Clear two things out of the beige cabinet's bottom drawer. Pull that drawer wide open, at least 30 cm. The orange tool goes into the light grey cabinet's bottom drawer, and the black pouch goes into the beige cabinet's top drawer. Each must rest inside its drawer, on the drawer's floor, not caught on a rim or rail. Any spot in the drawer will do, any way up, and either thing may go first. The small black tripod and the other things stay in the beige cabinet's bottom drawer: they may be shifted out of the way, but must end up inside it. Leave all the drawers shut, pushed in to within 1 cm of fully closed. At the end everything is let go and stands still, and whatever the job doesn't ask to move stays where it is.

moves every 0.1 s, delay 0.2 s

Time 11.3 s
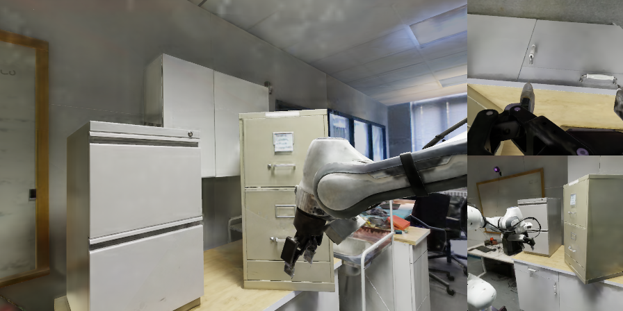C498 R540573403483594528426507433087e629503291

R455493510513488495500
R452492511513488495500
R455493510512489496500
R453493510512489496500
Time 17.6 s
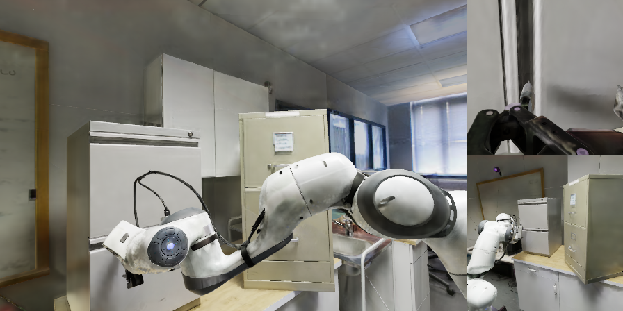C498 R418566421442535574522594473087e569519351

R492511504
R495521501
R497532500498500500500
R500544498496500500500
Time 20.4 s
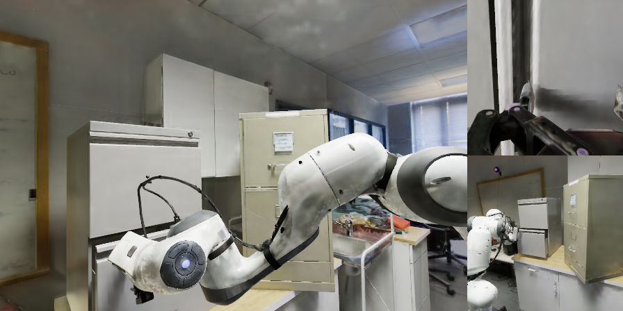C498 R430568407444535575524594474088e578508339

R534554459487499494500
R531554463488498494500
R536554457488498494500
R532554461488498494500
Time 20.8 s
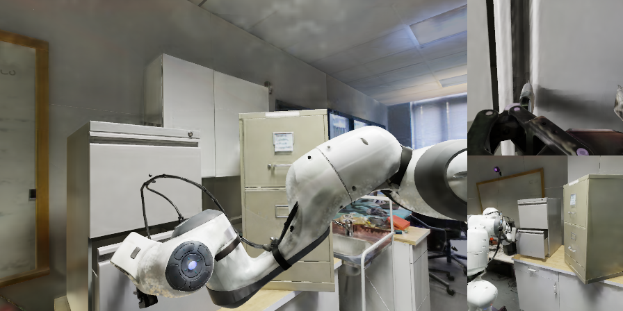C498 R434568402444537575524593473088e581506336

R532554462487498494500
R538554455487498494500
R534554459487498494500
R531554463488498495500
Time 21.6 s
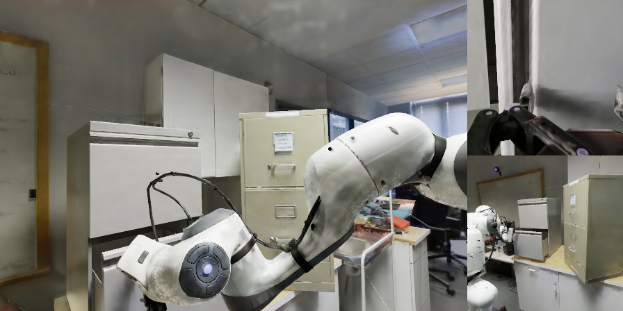C498 R441568394445539574526592470088e587502328

R534553460488498494500
R530553464489498494500
R536553458488498494500
R532553462488498494500
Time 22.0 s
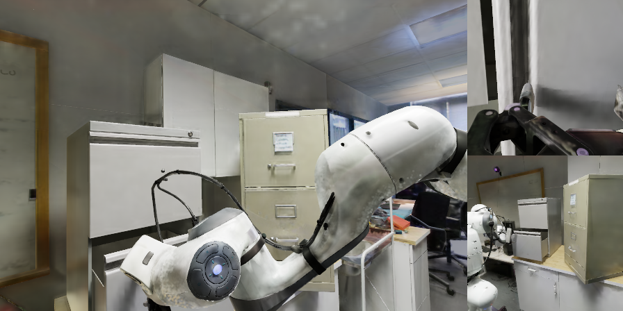C498 R445568390445540573526592469088e590500325

R533553461489498494500
R534553460490498494500
R531553464490498494500
R527553468489498494500
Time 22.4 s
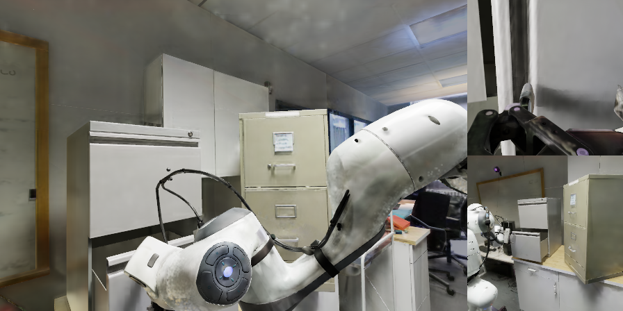C498 R448568386445541573526591468088e593499321

R524553471489498495500
R521540475491498497500
R519526477494498498500
R520510476496498500500
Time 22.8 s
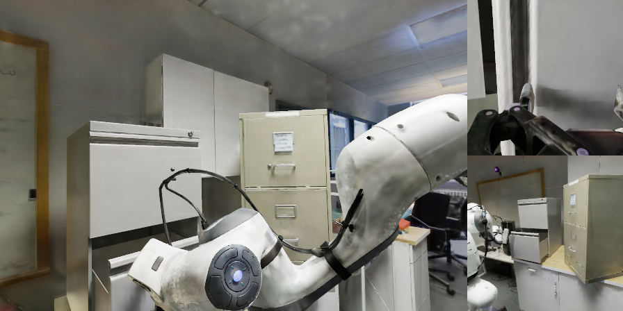C498 R451568383445541573527591469088e596499318

R520494477498499502500
R527486474
R533481473498501501500
R532488477
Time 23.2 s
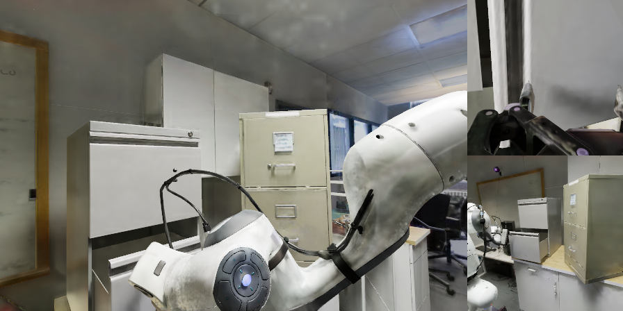C498 R452568379444542571528591469088e598498316

R537479474496500497500
R541469471493500496500
R535475478494500496500
R528483486497500498500
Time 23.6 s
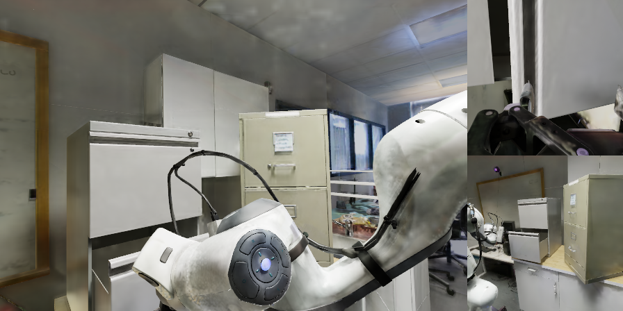C498 R458559370445545570528590466088e606498307

R521499494
R516510500
R512513501
R510511501
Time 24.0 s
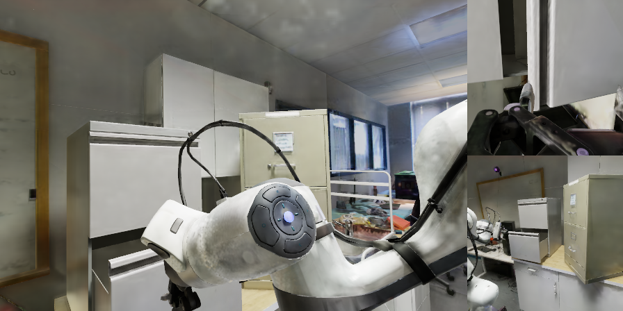C498 R462552366445545570529589465088e613498302

R508507499
R506503499
R504500499
R502499500
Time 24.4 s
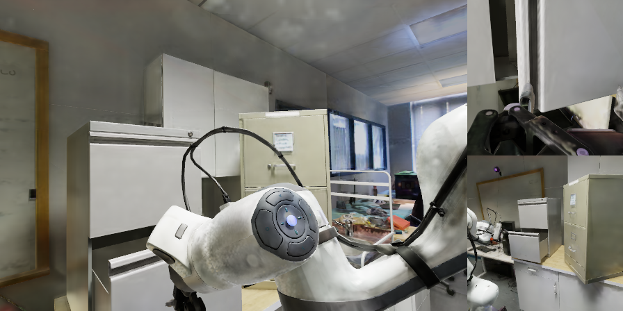C498 R464555367446548569530588463088e613498302

hold
R499499502
R498500502
R498500501
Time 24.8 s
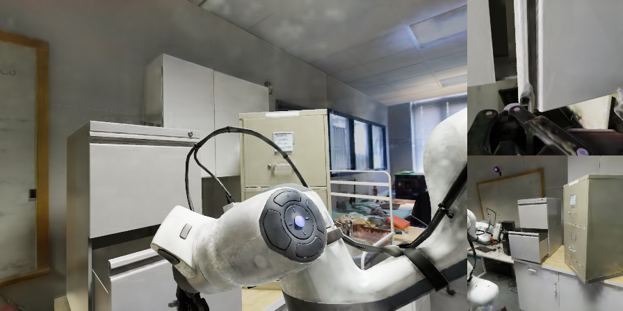C498 R465555366445547569530588463088e615498300

R498500500
R498500499
R498500499
R505500508499501500500
R513500517498503500500
R523500528498505499492
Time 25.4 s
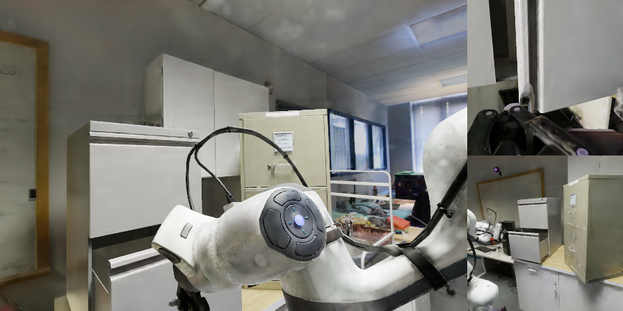C498 R465555367446547569530588463088e615498300

R531500534498506499492
R536500536498507499494
R528500525498505499500
R529500524498505499495
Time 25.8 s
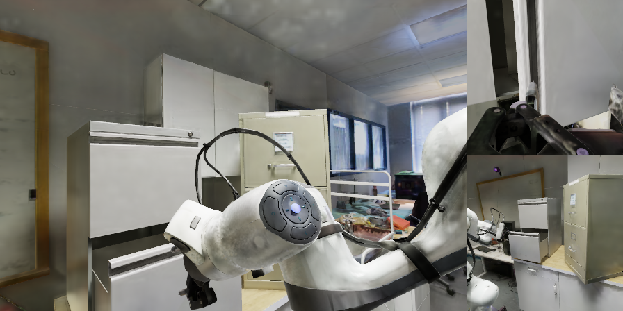C498 R471555376450550571528587459079e616498300

R530500526498505499495
R534500531497506499500
R527500524498505499500
R528501525498505499494
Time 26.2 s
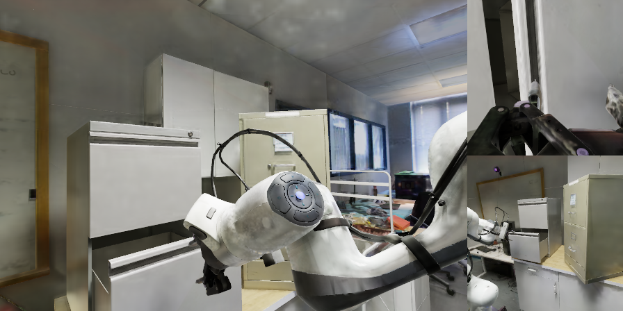C498 R479555385455552573527585455074e619499299

R529501526498505499494
R534502531497507499500
R527501524498505499500
R528502525498505499495
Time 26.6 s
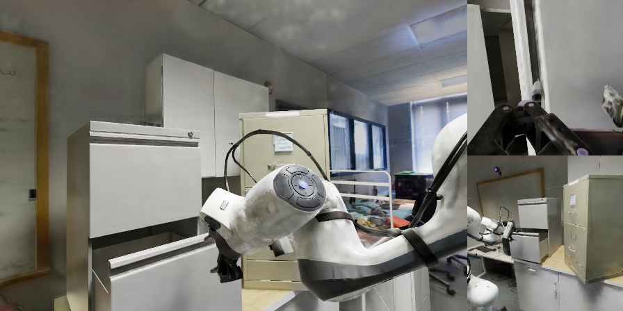C498 R486555392459554574525584453068e621499299

R529503526498506498495
R533503531497507498500
R526503524498505499500
R528503525498505498495
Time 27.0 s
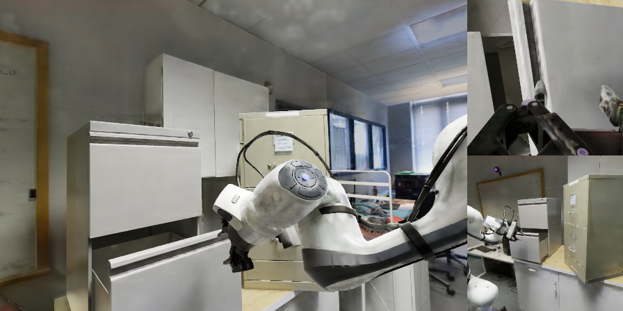C498 R494555401464556575523583449063e622499299

R529504526498506498495
R533504531497507498500
R527504524498506499500
R527505525497506498495
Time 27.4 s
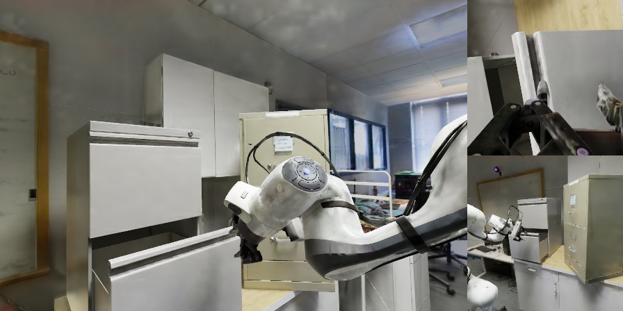C498 R501555410468558575521582446058e623499300

R528506527497506498495
R532507532497507498500
R525507525497506498500
R525508526497506498500
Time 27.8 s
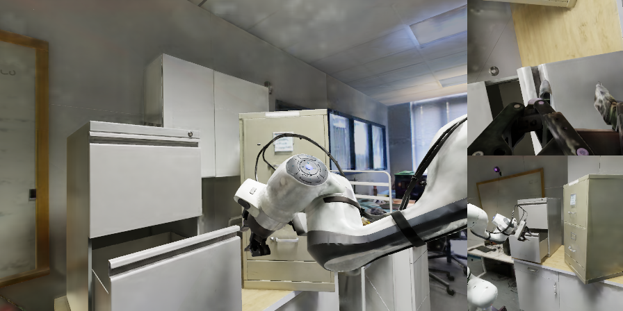C498 R511555419474560576518580443053e623499301

R524510528497506498500
R528510534496507498500
R521509527497506498500
R520508529497506498500
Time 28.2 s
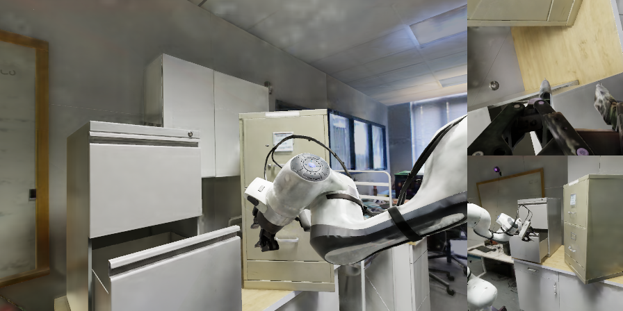C498 R518556426478561576515579441053e623499301

R520508532497506498500
R524508538497507498500
R518507532497506499500
R518508533497506499500
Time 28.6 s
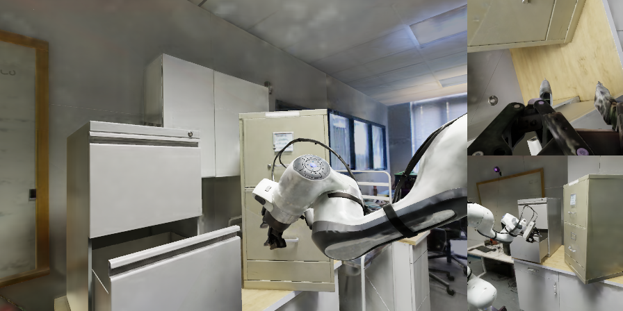C498 R526558434483563576512578438053e622498303

R518509534497506499500
R522510539497507499500
R516508532497505499500
R516509534497505499495
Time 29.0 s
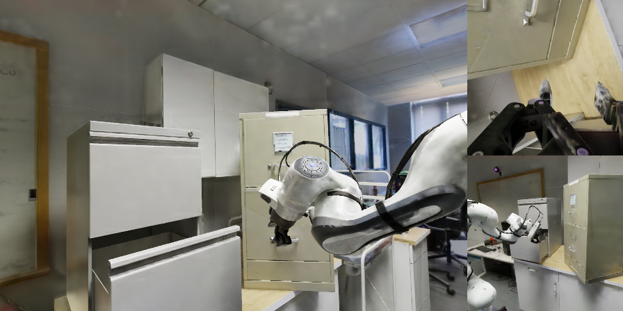C498 R534560442488565575509576436053e620498306

R517509536497505499495
R521510540497506499500
R515509533498505499500
R515510534498505499500
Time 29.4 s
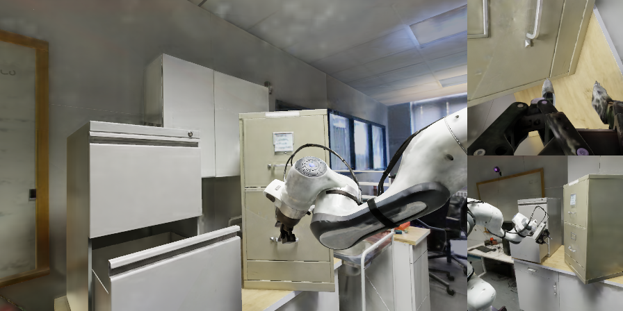C498 R541562451493567574505574433048e618497310

R517510536498506499500
R520510539498506499500
R516509534498505499500
R513509531498504499500
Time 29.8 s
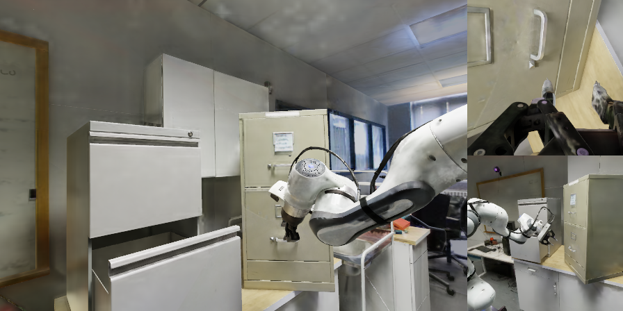C498 R549565460498568573501573432048e615497316

R509508528498504499500
R508507526498503499500
R507506524498503499500
R506506521499503499500
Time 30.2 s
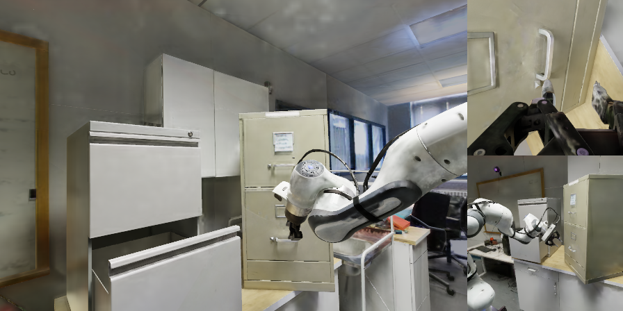C498 R554566467501570572498572430048e614497320

R505505518
R503505516
R503505515499502499500
R503504515
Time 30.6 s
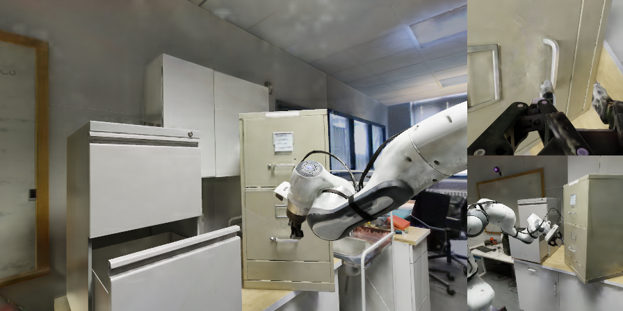C498 R557567471503570571496571430048e612497323

R503505515
R501504513
R499504510
R498503508
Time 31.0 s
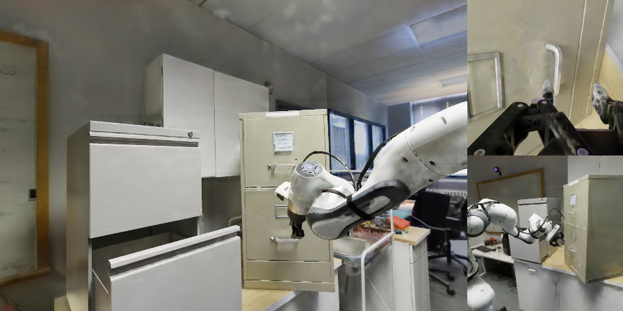C498 R559568473504571571495571430048e612497324

R497503507
R497503507
R497503507
R497503506
R497502504
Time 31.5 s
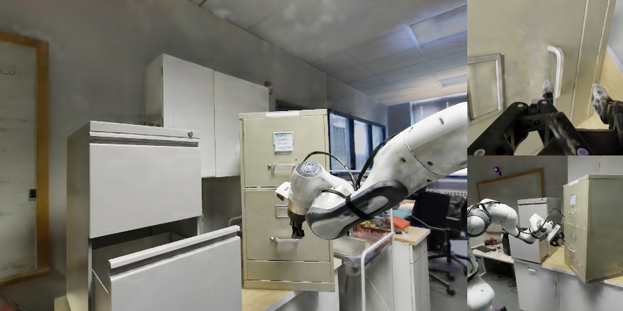C498 R559568474504571571495571430048e611497325

R498501502
hold
hold
R500499498
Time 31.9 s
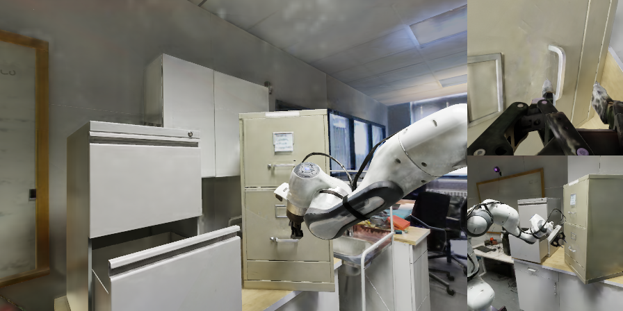C498 R559569476505571571496571429048e610498327

R500499498
R501500498
R501500498
R501500498
